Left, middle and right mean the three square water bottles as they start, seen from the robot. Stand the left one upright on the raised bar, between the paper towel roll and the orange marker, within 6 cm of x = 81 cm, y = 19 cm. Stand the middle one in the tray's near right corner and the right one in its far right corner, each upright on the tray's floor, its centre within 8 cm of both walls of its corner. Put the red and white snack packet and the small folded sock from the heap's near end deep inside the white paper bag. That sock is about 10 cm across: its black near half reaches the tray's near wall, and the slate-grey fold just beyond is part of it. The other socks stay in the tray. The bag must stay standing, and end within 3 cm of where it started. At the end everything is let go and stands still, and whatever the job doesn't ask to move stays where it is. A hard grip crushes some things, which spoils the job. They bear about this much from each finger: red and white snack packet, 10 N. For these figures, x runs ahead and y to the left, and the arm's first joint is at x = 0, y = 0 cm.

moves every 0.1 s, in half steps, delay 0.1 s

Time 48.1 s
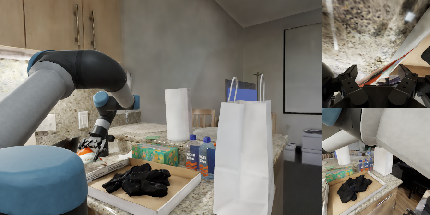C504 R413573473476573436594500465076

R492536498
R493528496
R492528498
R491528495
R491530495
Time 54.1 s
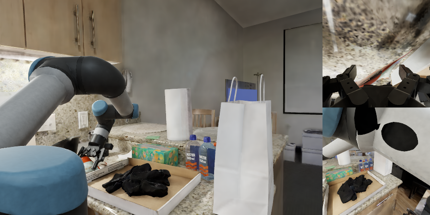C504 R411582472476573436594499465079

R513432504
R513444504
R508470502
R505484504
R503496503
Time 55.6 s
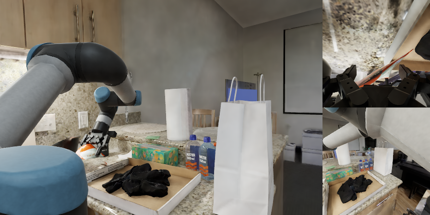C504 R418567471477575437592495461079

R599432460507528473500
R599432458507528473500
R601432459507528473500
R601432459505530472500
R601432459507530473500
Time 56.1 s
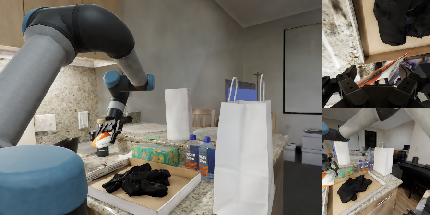C504 R438553463481581444581481444079

R599432458507530473500
R599432458508530475500
R599432458508532475500
R601432459509532478500
R601434459509532478500
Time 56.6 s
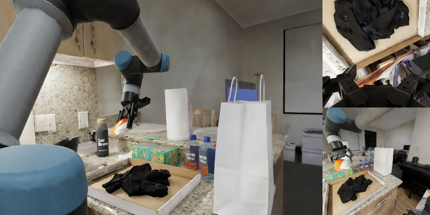C504 R463536452487588454557469424079

R601434459509532478500
R599434458509534478500
R599432458509534478500
R599432458509534480500
R601434459510534480500
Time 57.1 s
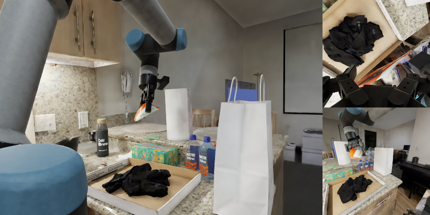C504 R487520443492593464530468410079

R599434458510534482500
R599434458512534483500
R599434458510534482500
R601432459512534483500
R601432459511534485500
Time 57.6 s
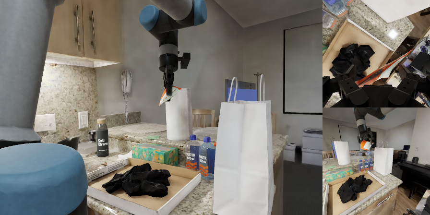C504 R510504433497596473500473404079

R601432459512532487500
R601432460512532487500
R601432459512530487500
R601430459510528488500
R603432459510526488500
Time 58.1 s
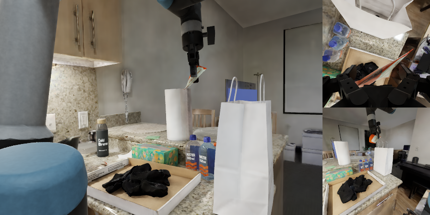C504 R531490425501598482476483405079

R602432461509526490500
R603434459511526491500
R601432459511526493500
R599436460510524495500
R596440463510522495500
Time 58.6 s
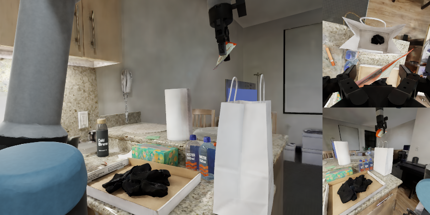C504 R556472414507599490454495411079

R579454470508516496500
R562466477505514497500
R530486491502508501500
R513498498
R501506503
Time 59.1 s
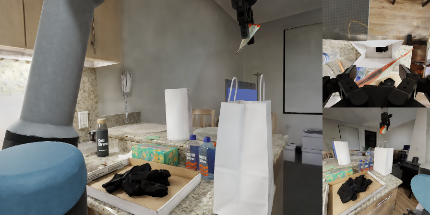C504 R570462408509599494444500417079

R501506503
R501506503
R502504501
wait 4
R500514500
R500524500
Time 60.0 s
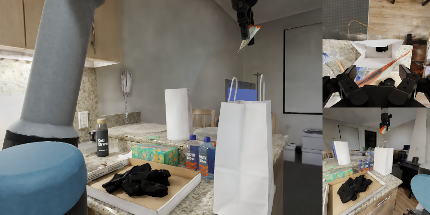C504 R570463409508600494444500417079

R500532500
R500528500
R498530499
R498528499
R498528499
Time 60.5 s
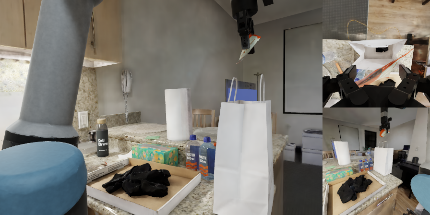C504 R570470409508600494444499417079

R498526499
R498526499
R498526499
R498528499
R498528499
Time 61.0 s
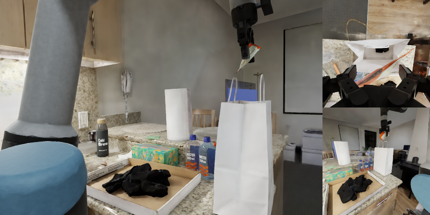C504 R570478409508600494444499417079

R498528499
R500526500
R500526500
R500526500
R498528499
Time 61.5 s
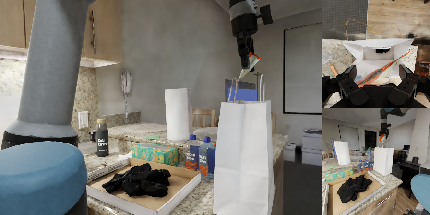C504 R570485409508600494444499417079

R498528499
R498528499
R498528499
R498528499
R498526499
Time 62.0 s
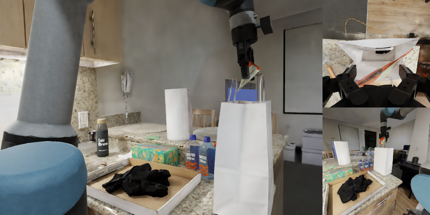C504 R570492409508600494444499417079

R500526500
R500526500
R500528500
R498530499
R500530500
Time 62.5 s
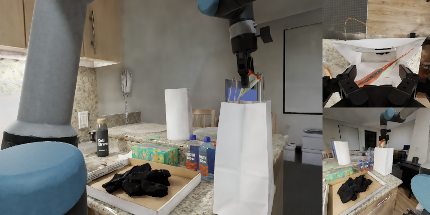C504 R570499409508600494444499417079

R500530500
R500530500
R498530499
R497528501
R497526501
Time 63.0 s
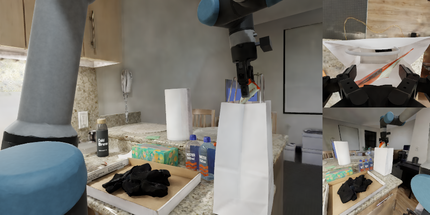C504 R570506408508600494444500417079

R499524502
R499524502
R497526503
R497526503
R497516501
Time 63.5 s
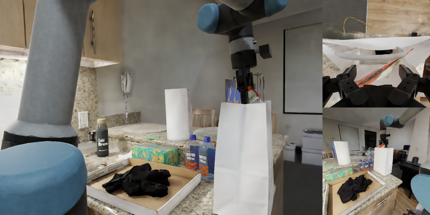C504 R570512409508600494444500417079

R499508502
R499502502500500500506
R499500502500500500506
R497500501500498500506
hold
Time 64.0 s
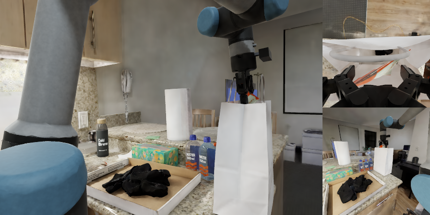C504 R570513409508600494444499417084

hold
hold
hold
hold
hold
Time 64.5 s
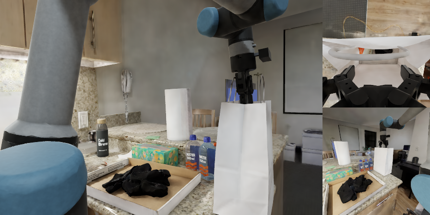C504 R570513409508600494444499417085

hold
R500472500505500506500
R500446500509500511500
R500406500510500514492
R500388500507500511492
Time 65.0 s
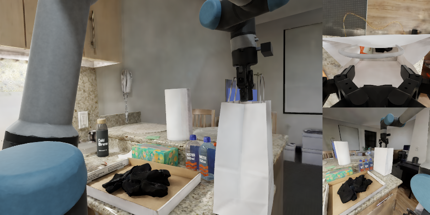C504 R569507409503600497445500417085

R502370501505502506479
R501370503501502503487
R491382522499500497482
R482396543497500497494
R477428554497500497494
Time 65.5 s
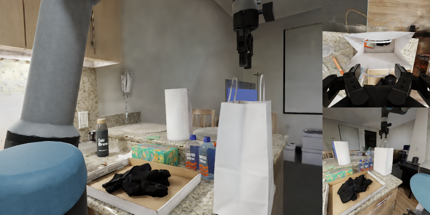C504 R569481410500600500444500417064

R481452548497500497500
R489484528
R496496511
R502504501
R503504499
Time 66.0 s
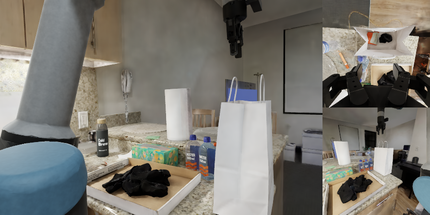C504 R565470419503600499445500417058

hold
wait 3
R501516511
R503556543495500496500
R498612585492500493500
R487664622488500490500
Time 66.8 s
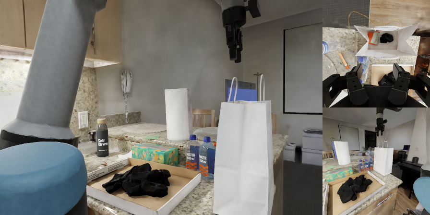C504 R565474422503600498445500417058

R466700640488498486500
R442718645488498484500
R421718632489498482500
R413698609493498483500
R420658580494498486500
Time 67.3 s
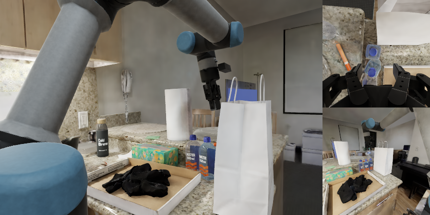C504 R554522454516598488445499416058

R443602547497498491500
R471546520
R491514503
hold
hold
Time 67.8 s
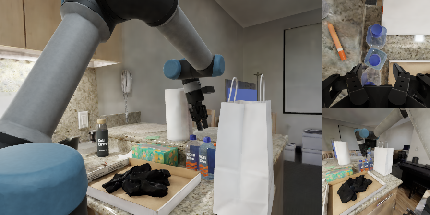C504 R546539462522597486446500416058

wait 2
R504510501499500497500
R508518500497500495500
R513524500496500492500
R513526498494500492500
R511526497494500492500
R511526499495500494500
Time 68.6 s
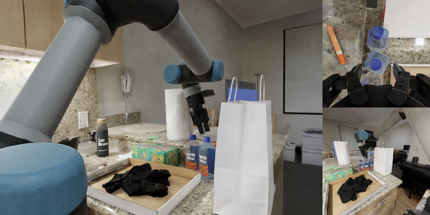C504 R548543462526595483446500416058

R509526499497500495491
R507528498499500497491
R505526497498500499489
R503522499
R503514499
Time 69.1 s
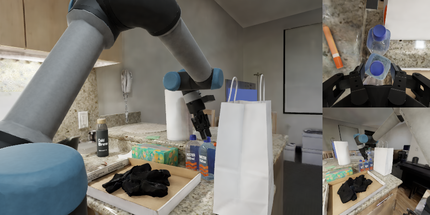C504 R549549461528594481446500416048

R503506499
R503502499500500500460
R503502499500500500460
R503500499500500500460
R503500499500500500469
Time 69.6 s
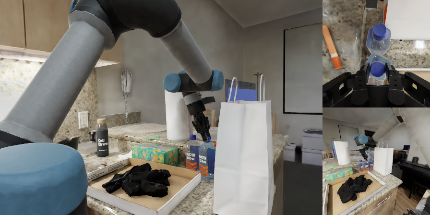C504 R549550461528594481446499416030

R500500500500500500471
R500500500500500500471
R500500500500500500471
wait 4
R496478499
R494456498
R490420497
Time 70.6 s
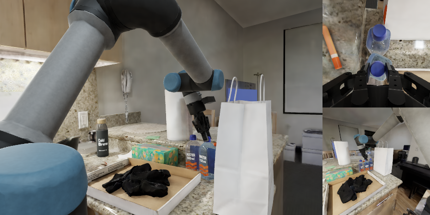C504 R549548461528594481446499416029

R490398497
R473398479503498499490
R458412461503496499490
R453436458
R462452467503496499490
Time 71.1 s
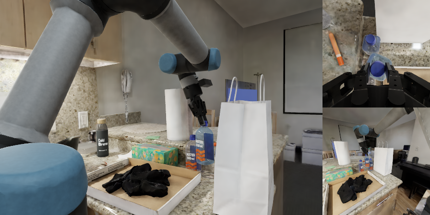C504 R545532457528594481447499415029

R478474483
R489486494
R495492503
R497492503
R497494501
R497494501
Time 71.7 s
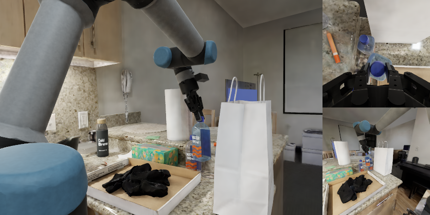C504 R541527453529594482448500414029

R497496501
R499496502
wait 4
R492496493
R467494477500496500490
R436490450500490500490
R405492424500486500490
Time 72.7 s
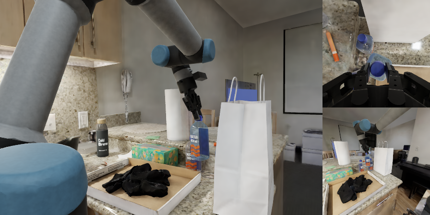C504 R539525451529594483449500414029

R385494401500484500490
R371504384500482500490
R371514371500480500490
R374526366500480500490
R385534372500480500490
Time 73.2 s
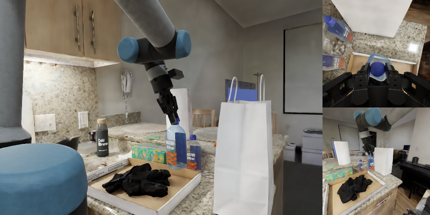C504 R510526425531594487462500408029

R402538385500484500490
R426536409500488500490
R455526442500492500490
R481514475
R496506492
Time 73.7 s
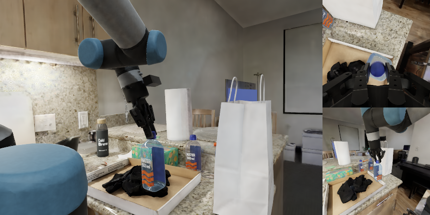C504 R492532404533594491472500404029

hold
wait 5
R500512500
R500524500
R500532500
R500532500
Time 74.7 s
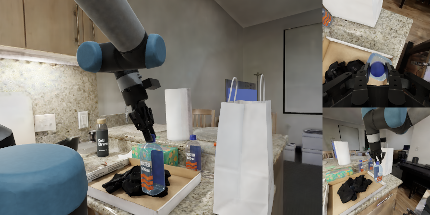C504 R492535404533594491472500404029

R500532500
R500532500
R500532500
R500532500
R500532500
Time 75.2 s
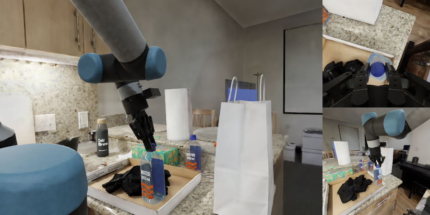C504 R492542404533594491472500404029

R500530500
R498520499
R499516497
R501514498
R500512500
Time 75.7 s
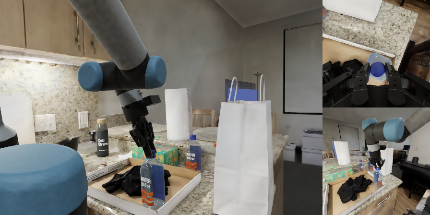C504 R492547404533594491472500404029

R500504500
R500502500498500499523
R500500500498500499523
R500500500500500500523
R500498500500500500516
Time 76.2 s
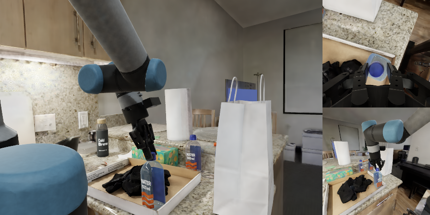C504 R492548404533594490472500404042

hold
hold
hold
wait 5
R496480501
R491458503
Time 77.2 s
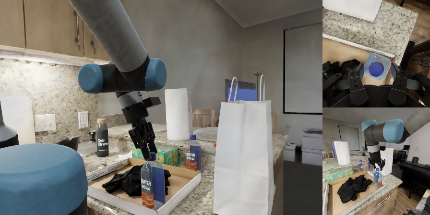C504 R492548404533594490472500404052

R491446503500500500506
R491448503500500500506
R495468503500500500506
R497486501
hold
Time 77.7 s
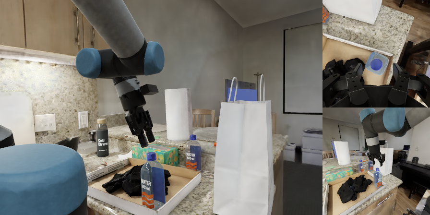C504 R490539404533594490472499404058

hold
R508496509501502498500
R532488531499504496500
R568478563498510493500
R603472591495514490500
R633474611493518487500
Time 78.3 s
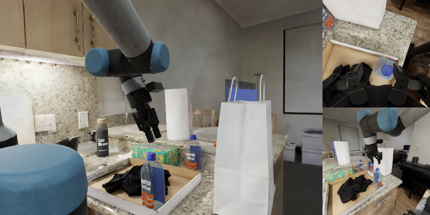C504 R498536412535593488469500405058

R656482623492518485500
R672494626493520483500
R678508619493520483500
R674522607492520485500
R661532588492518487500
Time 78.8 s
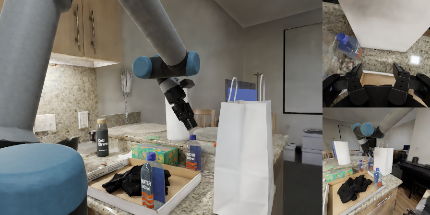C504 R530533437543588479456500410058

R640536569493516487500
R609534547495512490500
R569524528495508494500
R531512510
R508506500
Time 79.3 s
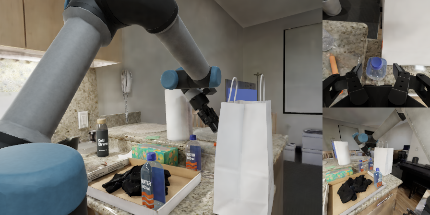C504 R559539453548582470446500416058

R501504496
R501504498
R501504498
R503502499
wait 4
R506512495
R511522493
R509518492
R508518494
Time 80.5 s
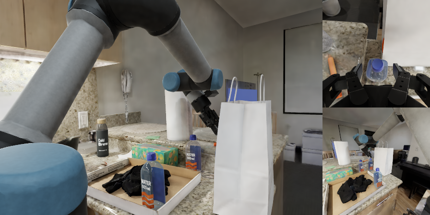C504 R561541453548582469446500416058

R511522493
R513528492500500500492
R514530490500500500492
R511528493500500500489
R508526494
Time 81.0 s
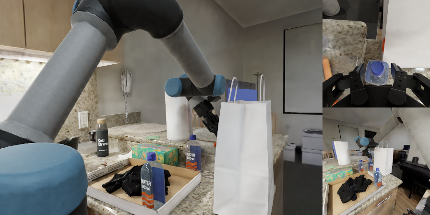C504 R564547451548582469446500416050

R503516499
R501508498
R500502500500498500460
R500500500500498500460
R500500500500500500460
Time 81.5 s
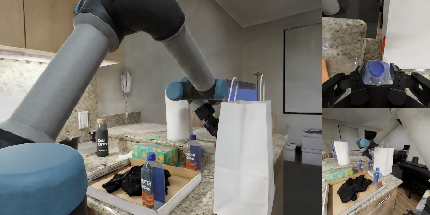C504 R564550450548582469446499416038

R500498500500500500469
R500498500500500500471
R499500502500500500471
R500500500501500498471
hold
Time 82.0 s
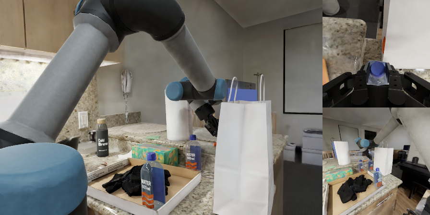C504 R564550450548582469446499416029

hold
hold
hold
R497480501
R497462501
R499436502
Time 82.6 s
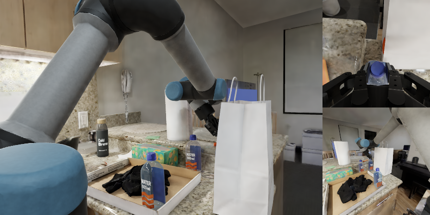C504 R564548450548582469446500416029

R499424502
R499428502
R499442502
R501468503
R501482503
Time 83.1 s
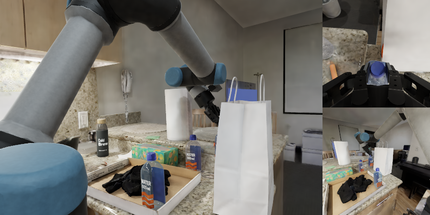C504 R564535450548582468446499416029

R499494502
R499494502
R499496502
hold
hold
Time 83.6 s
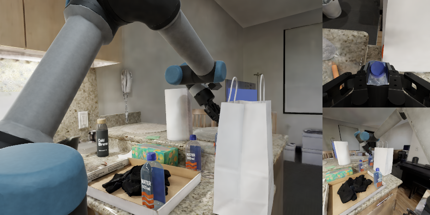C504 R564534450548582469446500416029

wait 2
R488498498
R475500499
R480500498
R478502497
R476502497
R466502495
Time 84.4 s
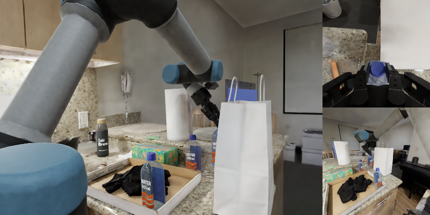C504 R560533450549582469446500416029

R468502496
R466504495
R466504495
R466504495
R466502494499498502490
